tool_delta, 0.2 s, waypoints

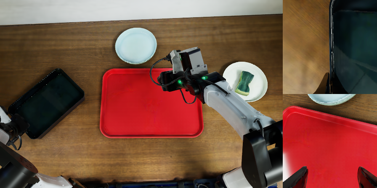R 79 782 368, -44 79 43, 89 31 34, 55. L -479 881 216, -16 90 40, 69 -19 70, 3. Camera 916, -1 93 37, 100 2 0

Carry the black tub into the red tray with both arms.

R506469516499504499501 L509506504493500511497
